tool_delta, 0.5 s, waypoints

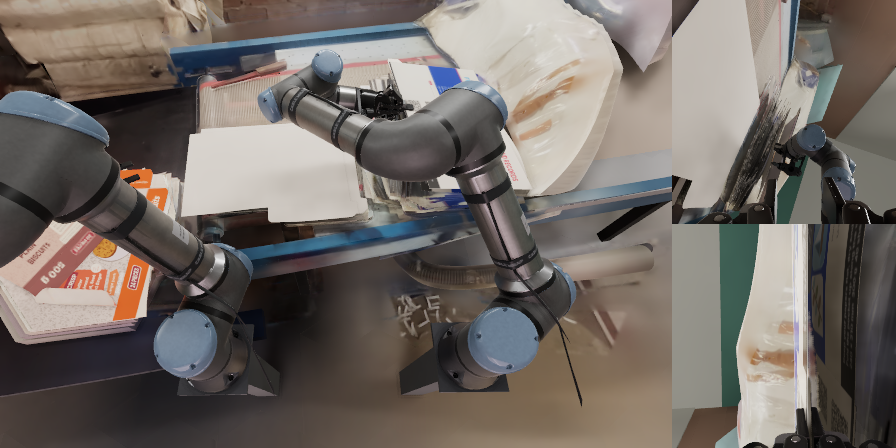R 212 768 789, 97 22 7, -22 97 -6, 5. L -500 721 530, 80 15 58, -7 -94 34, 35. Camera 941, 0 88 47, 100 0 0

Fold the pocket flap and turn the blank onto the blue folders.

R493530507508500500495 L500500500500500500499
